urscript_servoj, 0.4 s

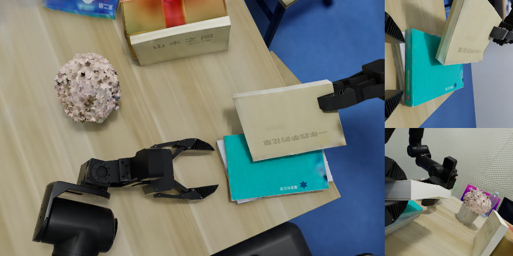R joints 9 -64 5 -97 -72 42 73, 318 -247 118, 7 99 -10, 52 -12 -85, 22. L joints -9 32 -32 -106 5 9 -74, 285 -14 38, -26 -87 -42, -96 29 0, 67. Camera 216 58 901, 18 -7 -98, -38 -93 0
servoj([0.1614, -1.1183, 0.0932, -1.6962, -1.2526, 0.7321, 1.2707]) # right
rq_move(196) # right
servoj([-0.1488, 0.5658, -0.5520, -1.8577, 0.0798, 0.1524, -1.2833]) # left
rq_move(75) # left

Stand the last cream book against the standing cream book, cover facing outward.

servoj([0.0915, -1.0101, 0.0445, -1.7514, -1.0415, 0.4985, 1.2637]) # right
rq_move(255) # right
rq_move(76) # left
